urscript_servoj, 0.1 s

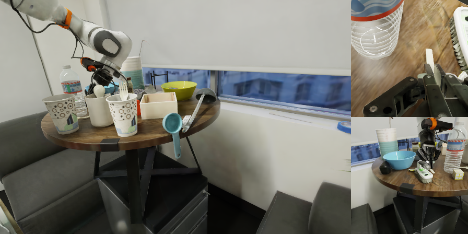R joints 39 20 -32 -104 32 88 15, 466 196 18, -53 33 -78, 33 93 16, 10. Camera 72 -587 246, 74 55 -37, 58 -81 -5
servoj([0.6727, 0.3426, -0.5560, -1.8150, 0.5561, 1.5280, 0.2554])
rq_move(226)

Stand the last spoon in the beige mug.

servoj([0.6813, 0.3350, -0.5889, -1.8165, 0.5280, 1.5324, 0.3904])
rq_move(255)
